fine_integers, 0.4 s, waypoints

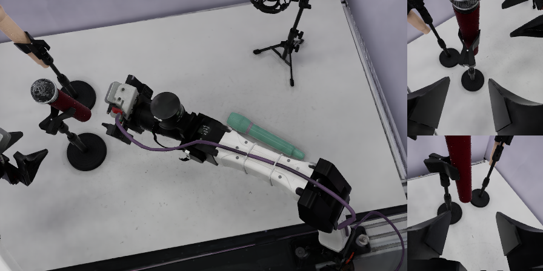R 390 159 276, 54 82 -19, 84 -51 16, 78. L 336 339 298, 69 -65 -33, -69 -72 -1, 64. Camera 13 27 1137, 30 -6 -95, -20 -98 0
38999,15899,27556,-17575,-11486,-15820,7775,33621,33878,29796,21005,-8543,15000,6362

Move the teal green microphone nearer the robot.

37859,4746,18608,-22348,-13255,-11155,7864,33608,33902,29598,21006,-8466,14885,6434
